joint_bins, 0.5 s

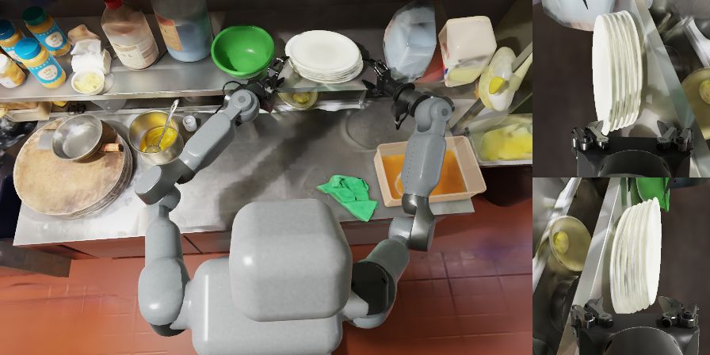R joints 157 -51 -147 67 -40 42 -50, 746 -377 326, 82 47 -34, 29 17 94, 86. L joints -6 -76 35 -66 33 10 28, 781 -108 318, 76 -55 -35, -29 20 -94, 86. Camera -43 -9 1322, 38 -1 -93, -5 -100 -1

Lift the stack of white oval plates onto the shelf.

101 156 133 151 160 121 128 244 134 157 127 81 124 143 139 244
